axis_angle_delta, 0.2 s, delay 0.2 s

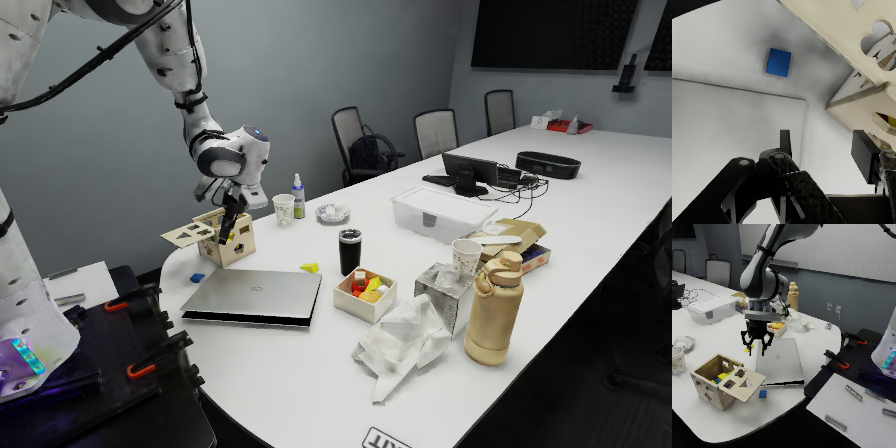R 449 269 152, -23 37 -90, 62 77 15, 49. Camera 128 -653 639, 56 70 -44, 77 -63 -1

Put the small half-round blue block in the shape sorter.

position: -7.2 2.1 -6.8; rotation: 0.18 0.38 -0.91 14.3; gripper: 4.9
